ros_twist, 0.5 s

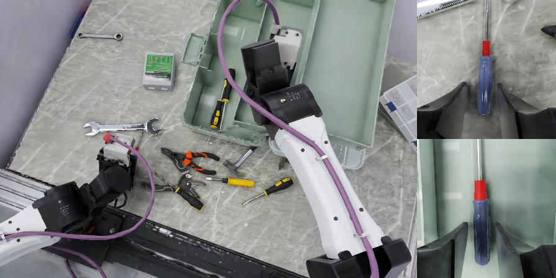R 449 -39 160, 67 -3 -74, 5 -99 9, 32. L 174 246 22, 70 6 -71, 7 -100 -1, 36. Camera 160 16 763, 20 6 -98, 33 -95 1

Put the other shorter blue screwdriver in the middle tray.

right_twist: {linear: {x: 0.001, y: 0.000, z: 0.000}, angular: {x: 0.00, y: 0.00, z: 0.00}}
right_gripper: {position: 0.033}
left_twist: {linear: {x: 0.002, y: 0.000, z: -0.006}, angular: {x: 0.00, y: 0.00, z: 0.00}}
left_gripper: {position: 0.037}
